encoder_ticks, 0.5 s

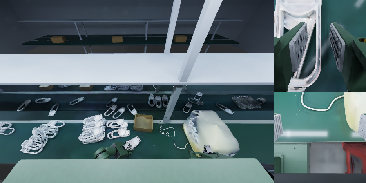R joints 63 -99 56 140 -31 -95 -166, 279 -370 203, 42 0 -91, -1 -100 0, 85. L joints -66 -100 145 -105 22 68 5, 344 54 45, 30 -40 -87, -80 -60 0, 28. Torso joints 319. Base. Camera 110 0 888, 73 0 -68, 0 -100 -1
2765,927,2686,3638,1692,972,164,85,1296,915,3701,857,2304,2816,2108,28,319,0,0,2048

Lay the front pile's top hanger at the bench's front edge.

2765,927,2686,3638,1692,972,164,85,1303,905,3685,865,2300,2800,2126,30,319,0,0,2048
